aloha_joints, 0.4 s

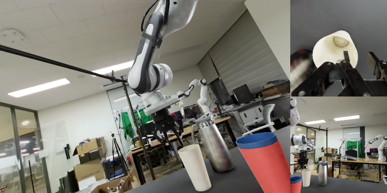R joints 21 41 10 -87 -13 122 36, 612 315 174, -2 -13 -99, 0 99 -14, 36. Camera 18 389 272, 98 -4 21, 3 -95 -32
[0.364, 0.710, 0.175, -1.518, -0.228, 2.128, 0.625, 0.42]

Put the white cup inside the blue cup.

[0.366, 0.768, 0.167, -1.507, -0.240, 2.199, 0.632, 0.37]
